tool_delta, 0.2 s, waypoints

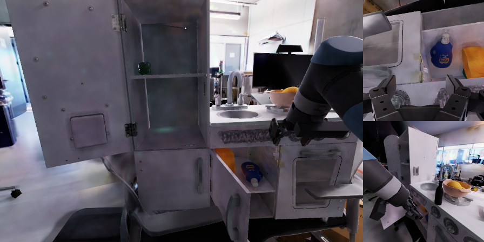R 314 203 512, 9 81 58, -99 0 16, 67. Camera 152, -1 24 97, 100 4 0

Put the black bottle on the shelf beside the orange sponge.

R464484446497490496499
